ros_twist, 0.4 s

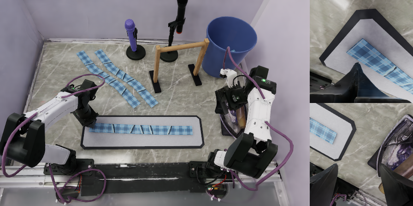R 233 -337 171, 37 36 -86, 53 -84 -13, 76. L 179 235 48, 8 10 -99, 68 -73 -1, 0. Camera -217 -6 980, 49 -4 -87, 1 -100 6

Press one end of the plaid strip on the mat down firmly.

right_twist: {linear: {x: 0.048, y: -0.102, z: 0.006}, angular: {x: -0.11, y: 0.12, z: -0.65}}
right_gripper: {position: 0.076}
left_twist: {linear: {x: 0.000, y: 0.001, z: 0.000}, angular: {x: 0.01, y: -0.01, z: 0.00}}
left_gripper: {position: 0.000}
